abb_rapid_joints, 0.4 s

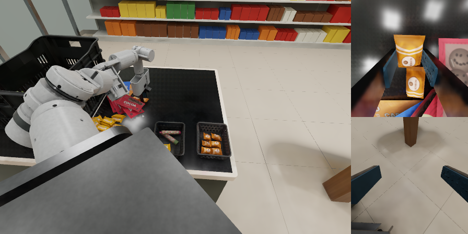R joints -98 76 100 -96 26 44 -15, 518 -413 -64, 73 3 -68, 4 -100 0, 94. L joints -125 -41 110 -42 -51 79 80, 387 819 16, 0 1 -100, -83 -56 0, 34. Torso joints 254. Base. Head 52 46. Camera 38 42 711, 43 55 -72, 79 -62 0
T_ROB_R: MoveAbsJ [-98.2,75.8,99.9,-96.2,25.9,44.2,-14.7], vmax, fine, tool0;
T_ROB_R: g_MoveTo 94.0;
T_ROB_L: MoveAbsJ [-125.1,-41.5,109.8,-41.6,-51.4,79.4,80.4], vmax, fine, tool0;
T_ROB_L: g_MoveTo 33.9;
Set_torso [254.4];
Set_base [0.0,0.0,0.0];
Set_head [51.9,45.9];

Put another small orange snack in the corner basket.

T_ROB_L: MoveAbsJ [-125.3,-41.6,110.0,-42.3,-51.1,80.0,79.4], vmax, fine, tool0;
T_ROB_L: g_MoveTo 0.0;
